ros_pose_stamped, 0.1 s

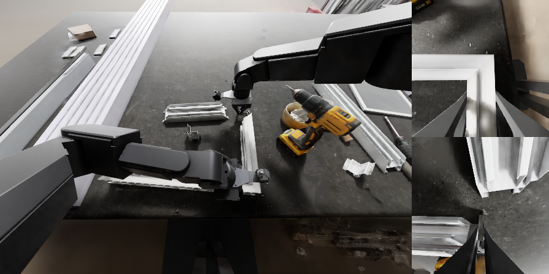R 584 -122 56, -6 -14 -99, 99 -11 -4, 9. L 287 -77 59, -6 -55 -84, -100 9 1, 37. Base. Camera 218 23 481, 50 0 -87, -1 -100 0
right_pose: {position: {x: 0.5837, y: -0.1222, z: 0.0561}, orientation: {x: 0.741, y: 0.668, z: -0.069, w: 0.034}}
right_gripper: {position: 0.0091}
left_pose: {position: {x: 0.2871, y: -0.0773, z: 0.0589}, orientation: {x: 0.646, y: -0.708, z: 0.188, w: 0.216}}
left_gripper: {position: 0.0370}
base: {forward: 0.0000, left: 0.0000, turn_left: 0.000}

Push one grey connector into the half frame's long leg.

right_pose: {position: {x: 0.5812, y: -0.1219, z: 0.0561}, orientation: {x: 0.739, y: 0.669, z: -0.069, w: 0.034}}
right_gripper: {position: 0.0000}
left_pose: {position: {x: 0.2872, y: -0.0753, z: 0.0549}, orientation: {x: 0.647, y: -0.709, z: 0.183, w: 0.214}}
left_gripper: {position: 0.0281}
